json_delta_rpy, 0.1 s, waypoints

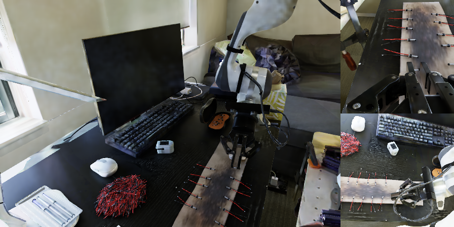R 322 15 28, -14 87 -48, 99 15 -2, 15. Camera 158 611 497, 50 -75 -44, -84 -54 -5

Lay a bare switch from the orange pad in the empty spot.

{"arm": {"position": {"x": -0.4, "y": -1.3, "z": -6.7}, "rotation": {"roll": -0.7, "pitch": -1.1, "yaw": 0.6}, "grip": 0.01}}
